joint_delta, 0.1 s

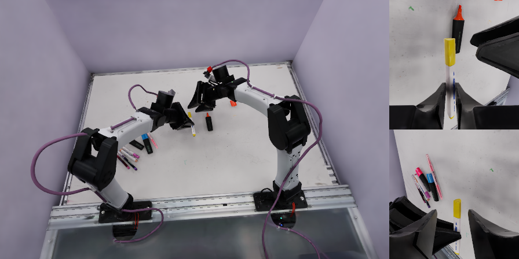R joints 25 115 88 -22 -33 40, 396 7 131, 25 73 -64, 7 -67 -73, 45. L joints -29 97 61 -13 16 -52, 330 31 105, 41 -55 -73, 12 -75 64, 12. Camera -137 27 889, 48 -2 -87, -7 -100 -2

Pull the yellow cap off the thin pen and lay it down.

R518511462554513516501 L500500500500500500488
